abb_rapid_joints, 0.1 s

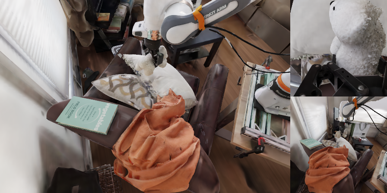R joints 15 28 -2 -97 2 126 -48, 656 162 461, 2 0 -100, -87 49 -2, 75. Camera 443 675 1047, 22 -46 -86, -90 -44 0
MoveAbsJ [15.2,28.3,-1.5,-97.3,1.8,126.5,-48.4], vmax, fine, tool0;
g_MoveTo 74.7;

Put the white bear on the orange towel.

MoveAbsJ [15.3,28.4,-1.7,-95.6,1.4,124.6,-48.1], vmax, fine, tool0;
g_MoveTo 35.0;
